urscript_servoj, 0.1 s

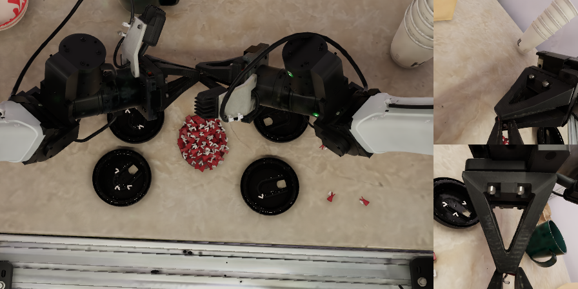R joints 46 114 51 43 -22 -57, 306 9 83, 33 88 -34, 71 0 70, 13. L joints -42 108 43 42 27 -31, 299 32 90, 32 -89 -34, -63 -46 62, 8. Camera 1 6 860, 24 -2 -97, -1 -100 1
servoj([0.8035, 1.9916, 0.8831, 0.7425, -0.3777, -0.9911]) # right
rq_move(219) # right
servoj([-0.7260, 1.8787, 0.7529, 0.7378, 0.4669, -0.5357]) # left
rq_move(234) # left

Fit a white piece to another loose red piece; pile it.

servoj([0.8035, 1.9916, 0.8831, 0.7425, -0.3803, -0.9911]) # right
rq_move(228) # right
servoj([-0.7287, 1.8766, 0.7556, 0.7295, 0.4665, -0.5421]) # left
rq_move(206) # left
